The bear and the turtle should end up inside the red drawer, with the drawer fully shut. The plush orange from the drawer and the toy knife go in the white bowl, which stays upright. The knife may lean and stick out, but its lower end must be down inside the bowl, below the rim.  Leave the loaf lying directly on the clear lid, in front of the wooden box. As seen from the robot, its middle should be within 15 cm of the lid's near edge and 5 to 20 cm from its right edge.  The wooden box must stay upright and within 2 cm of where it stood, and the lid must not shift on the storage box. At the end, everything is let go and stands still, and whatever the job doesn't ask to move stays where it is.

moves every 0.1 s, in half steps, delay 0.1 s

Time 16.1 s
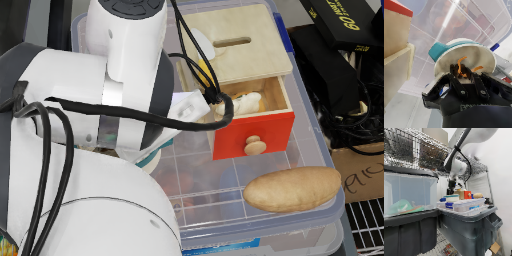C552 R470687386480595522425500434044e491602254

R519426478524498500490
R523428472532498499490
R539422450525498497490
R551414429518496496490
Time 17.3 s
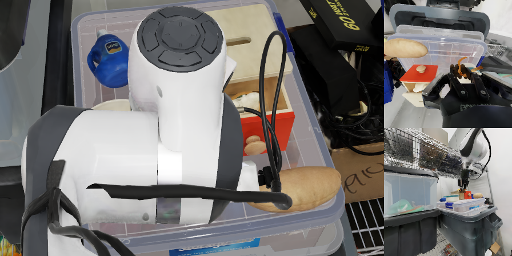C552 R493673362492595530402499479044e502590225

R521586484498510495490
R518566496500506496490
R517534503500504496520
R516512506502504495520
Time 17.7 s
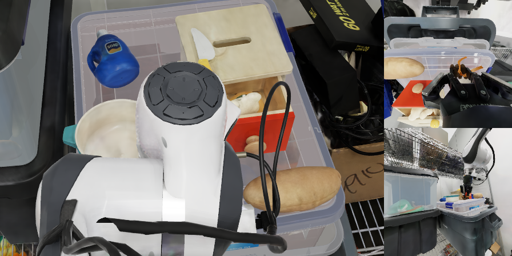C552 R494686358493596528401498483044e502590225

R516500506503504497520
R514496507503502497513
R515496504
R515498504
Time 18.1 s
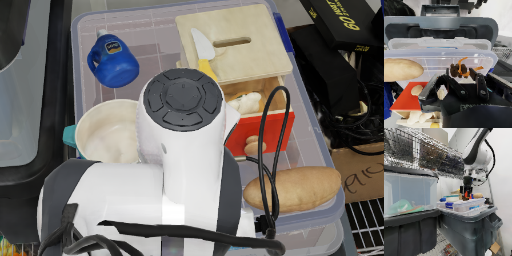C552 R495687358493596529401498483064e502590226

R512498503
R510498502
hold
hold
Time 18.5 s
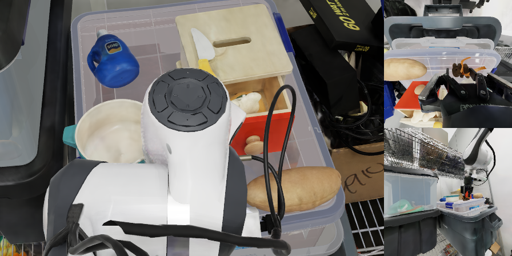C552 R497687358495595529401500484064e502590226

R496498500
R496498500
hold
hold
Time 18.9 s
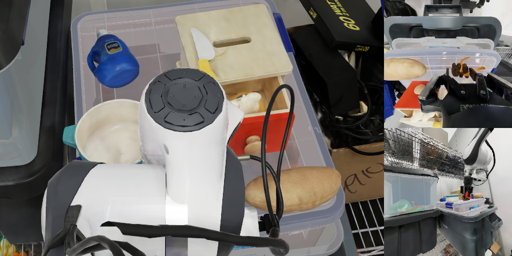C552 R496687358495596529401500484064e502590226

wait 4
R502478495
R501460488
R506418489504502500500
R510386484512502501500
R515370500526502504492
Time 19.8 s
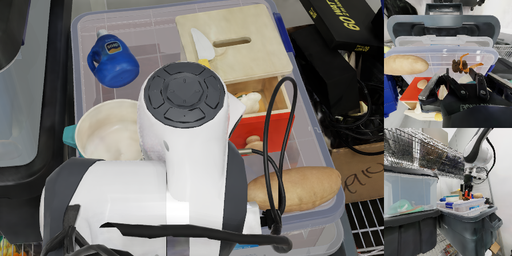C552 R497681359496594533401501484064e503590223

R521370512537500505492
R527384532547500507488
R531402543552500507494
R538428569549496506494
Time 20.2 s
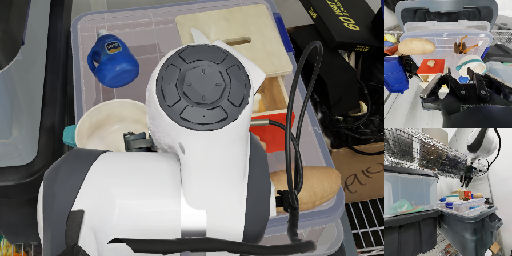C552 R500660364494586551401501486052e506589214

R539444592545492508500
R539466612539490509500
R542484628534490507500
R533496617525492502500
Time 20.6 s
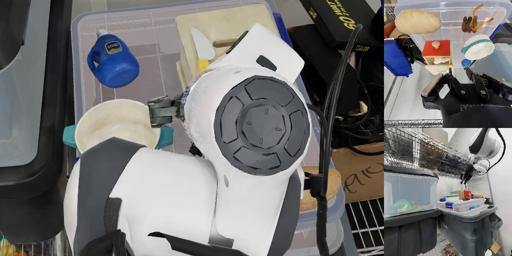C552 R506650375488570570401498485048e508589216

R525500603518494496500
R511500574511494495500
R503498549506496495500
R501498530505496496500
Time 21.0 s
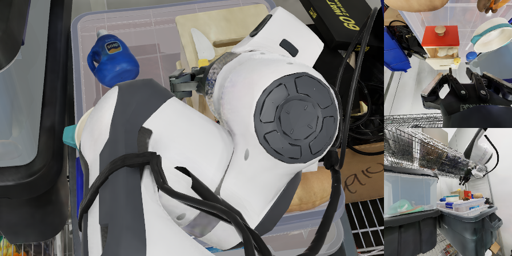C552 R510650386486564575401498483048e505590226

R498498521503496497500
R498500516
R499502513
R499504512
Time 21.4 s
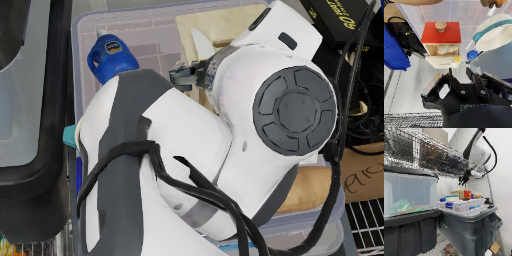C552 R510649388486563576402499482048e504590228

R500504509
R499502507
hold
hold
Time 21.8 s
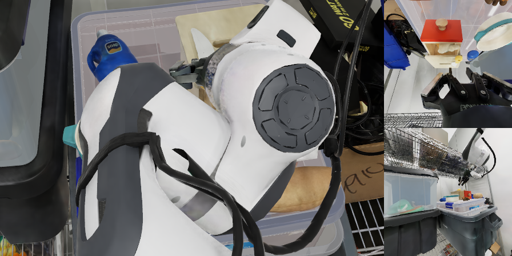C552 R509650390486563576402500481048e503591229

hold
R500500496
R500500496
R498500496
R498500495
R498500495
R498500495
R496514500
R492528506
R489544514500498500500
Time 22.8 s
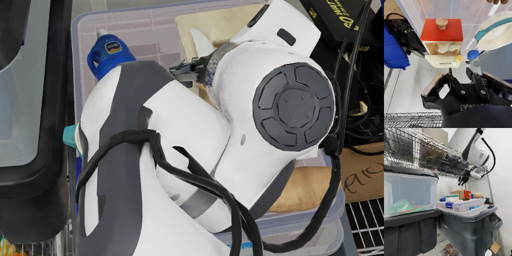C552 R509650390485563576402500481048e503591230

R488560523
R492558530
R497550537
R500536539
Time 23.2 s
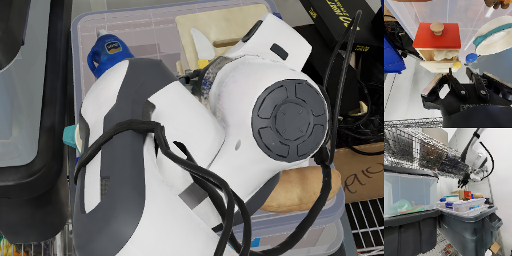C552 R507657391483564575402498479048e501592233

R500526539
R503516531
R504508524
R508502518503502497460
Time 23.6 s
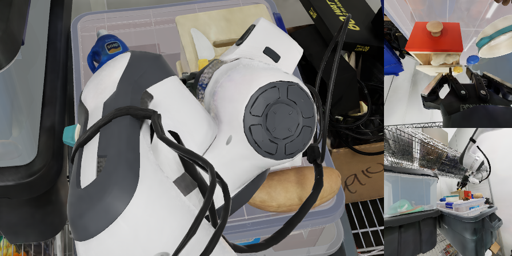C552 R506662395483564575402498479048e498593238

R508498514503502497460
R508498512503502497460
R509502509503502497465
R509502509501502497474
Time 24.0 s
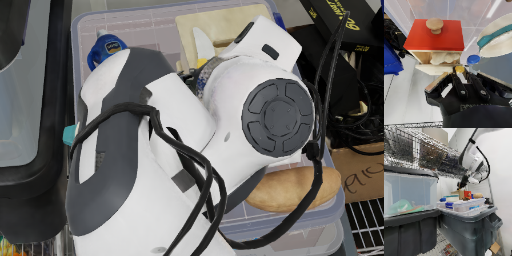C552 R506661395483563575402499479026e498594239

R508504507502502499474
R504502505502502499474
hold
hold
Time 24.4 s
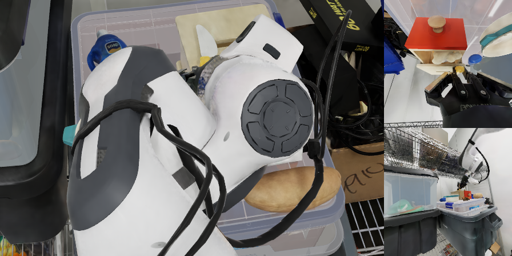C552 R507661397484563576402500480026e498594240

hold
R499482494
R500462489
R476454467491504500490
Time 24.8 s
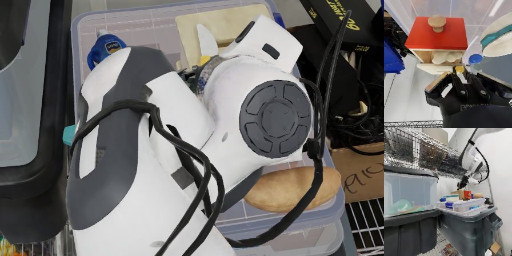C552 R507661397485562577402501480026e498594239

R470458459489506500490
R449462435482512504490
R449476431483510506490
R434494413477514508490
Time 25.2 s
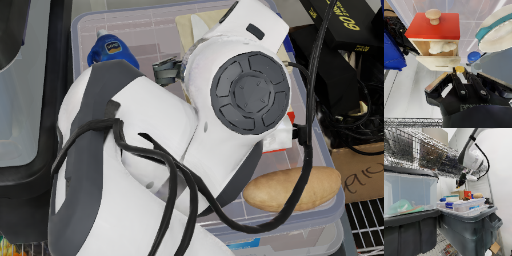C552 R503655396489565575402503483026e499593236

R442506416477514508490
R425516398470518507490
R406520384465524505490
R391522371460528505490
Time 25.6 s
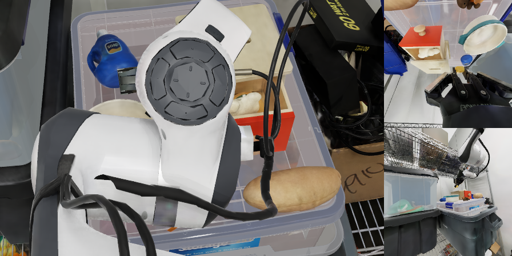C552 R493655388493572569401501489026e501591230

R389518366460532503490
R397516364461534500490
R428526390462532498490
R454534418462528498490
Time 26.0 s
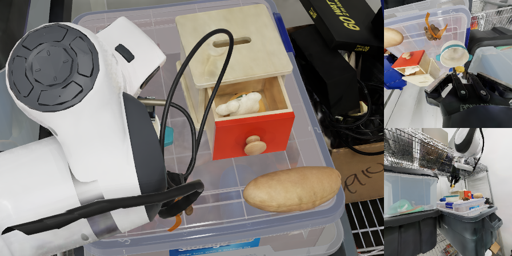C552 R472659371498585553400498500026e501590224

R488548459463522497490
R509562491463516497490
R514566516467512500490
R515566528473508499490
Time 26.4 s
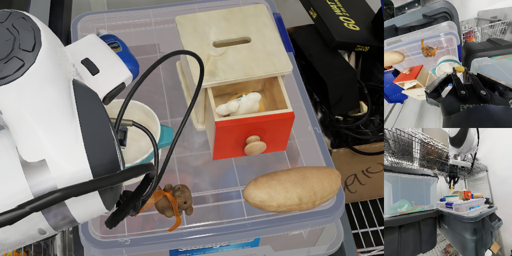C552 R467665364501592538400498508026e499590226

R518556531479506498490
R519544527484504498490
R517524514488504499490
R517508503490502498490
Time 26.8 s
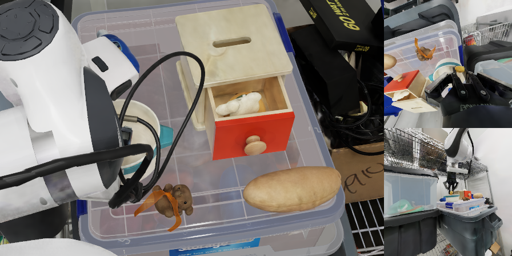C552 R467675369501595531401498510026e494592235

R514502492492502497522
R514500487492502497522
R513500485493504499522
R513498485493504499514
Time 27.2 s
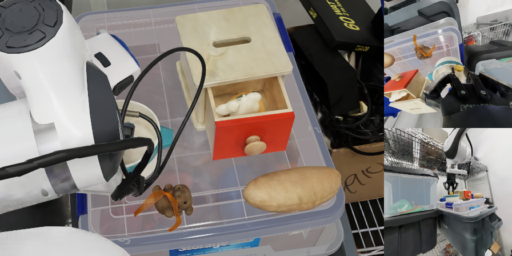C552 R467675371502595530400499510039e494593237

R511496491495502498505
R507496492
R502496495
R498498496
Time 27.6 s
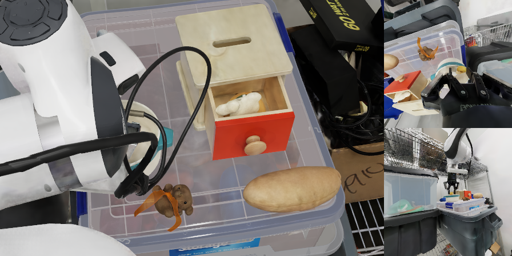C552 R469675370502596527401499511049e494593237

hold
hold
hold
hold
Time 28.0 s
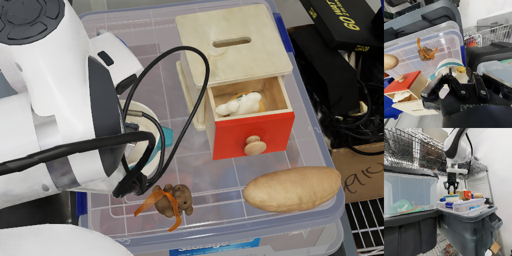C552 R469675369503596527401500511049e494593236

hold
R503480492501500502500
R503460488502500504500
R524430485501514513500
R545406482502528519500
R582414498504560529500
R611432513507588534500
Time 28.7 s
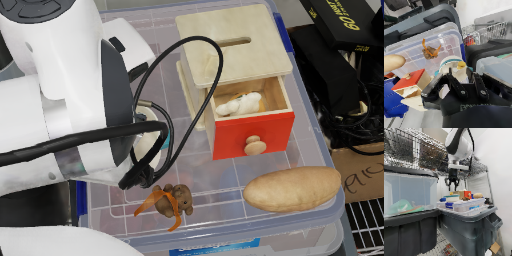C552 R472666369500596528402495518049e496592234

R630456525507606539493
R636472533505612540493
R632478539505614540492
R630476544507616541500
